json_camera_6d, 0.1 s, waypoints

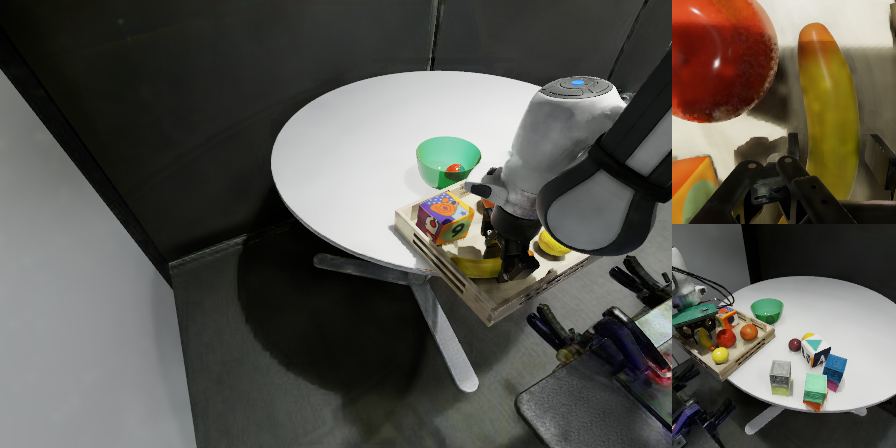R 303 81 629, 8 69 71, 13 70 -70, 53. Camera 554, -8 -70 -71
{"arm": {"position": [0.303, 0.081, 0.629], "rotation": [0.988, -0.148, 0.030, 0.127, 0.704, -0.699], "gripper": 0.053}}

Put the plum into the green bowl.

{"arm": {"position": [0.303, 0.064, 0.611], "rotation": [0.988, -0.151, 0.030, 0.128, 0.701, -0.702], "gripper": 0.053}}
